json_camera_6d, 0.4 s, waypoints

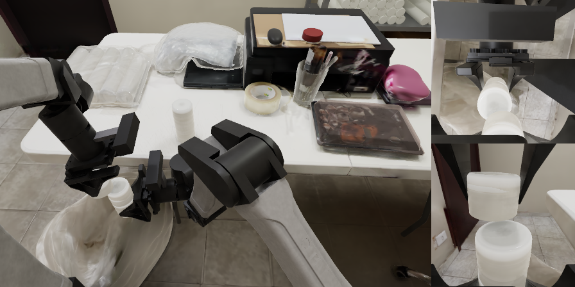R -227 156 634, -99 12 2, -7 -73 68, 51. L -262 86 545, 23 70 68, 8 68 -73, 51. Camera 514, -1 -67 -74
{"right": {"position": [-0.227, 0.156, 0.634], "rotation": [-0.091, -0.676, -0.731, -0.074, -0.727, 0.682], "gripper": 0.051}, "left": {"position": [-0.262, 0.086, 0.545], "rotation": [0.969, -0.228, -0.100, 0.084, 0.678, -0.731], "gripper": 0.051}}

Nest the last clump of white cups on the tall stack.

{"right": {"position": [-0.227, 0.157, 0.634], "rotation": [-0.091, -0.677, -0.731, -0.074, -0.727, 0.682], "gripper": 0.048}, "left": {"position": [-0.260, 0.077, 0.543], "rotation": [0.968, -0.224, -0.116, 0.084, 0.719, -0.690], "gripper": 0.047}}
